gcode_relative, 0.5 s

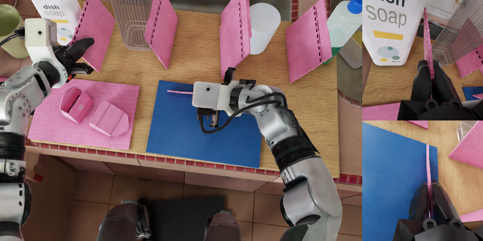R 374 -105 32, 45 63 -63, 88 -21 42, 2. L 468 113 103, 76 -43 -48, -29 -89 34, 3. Camera 91 -47 698, 32 -3 -95, -9 -100 0

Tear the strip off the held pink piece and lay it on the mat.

T1 G91 G1 X-0.2 Y0.6 Z0.4 A0.0 B0.0 C0.0 S0.0
T2 G91 G1 X6.9 Y6.6 Z-13.6 A0.0 B0.0 C0.0 S0.0
